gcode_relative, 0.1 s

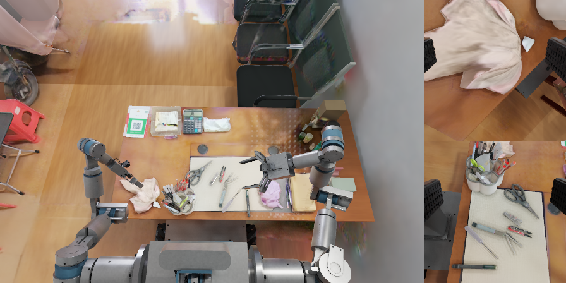R 343 -153 406, 1 70 -71, 99 7 9, 93. L 386 344 128, -17 -35 -92, -59 -71 38, 93. Camera 55 -37 1365, 41 0 -91, 1 -100 0

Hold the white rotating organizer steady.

T2 G91 G1 X-4.5 Y-8.2 Z-5.0 A-3.6 B-1.1 C-3.8 S92.7
